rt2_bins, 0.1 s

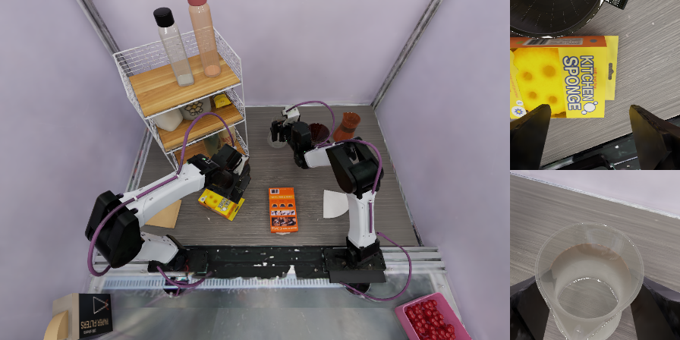R 536 -74 100, 92 36 -16, 37 -93 0, 70. L 217 130 104, 27 -17 -95, -49 -87 1, 76. Camera -112 15 855, 49 2 -87, -1 -100 -3

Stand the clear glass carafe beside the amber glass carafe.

0 128 128 128 128 128 128 171 128 128 127 127 128 128 28
